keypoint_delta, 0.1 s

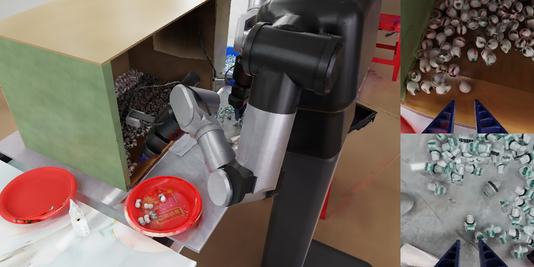R 136 705 993, -15 99 9, 56 1 83, 20. L -177 693 767, -62 77 14, 21 0 98, 21. Camera 747, 0 62 79, 100 0 0

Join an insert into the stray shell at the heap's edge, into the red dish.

R500500500502500504497500496 L498504501498500496500500505
